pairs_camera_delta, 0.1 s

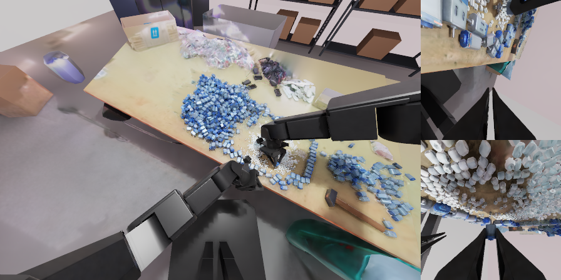R 303 106 576, 29 89 34, 91 -37 20, 18. L 209 199 518, 81 51 28, 52 -42 -75, 5. Base. Camera 601, -1 -50 -87

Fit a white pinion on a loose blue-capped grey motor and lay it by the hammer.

R: position x=+0 y=+1 z=+3 rotation rx=+0.1 ry=-0.1 rz=-0.4 grip=-18 | L: rotation rx=+0.0 ry=-0.1 rz=+0.0 grip=-1 | base forward=+0 left=+0 turn_left=+0.0
